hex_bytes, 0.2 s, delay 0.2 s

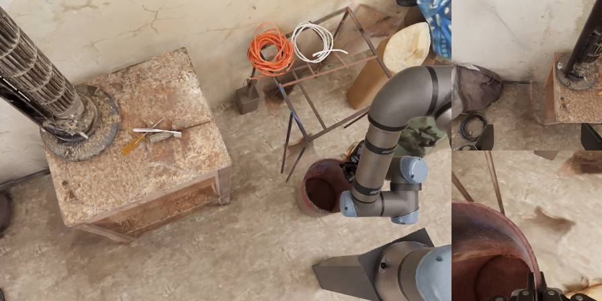R 408 1456 339, -40 88 25, 62 6 78, 7. L -479 539 26, -19 88 43, 93 1 38, 88. Camera 1050, 0 97 26, 100 0 0

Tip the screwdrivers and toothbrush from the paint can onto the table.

7FC8018068008008008A9800800800800800800000
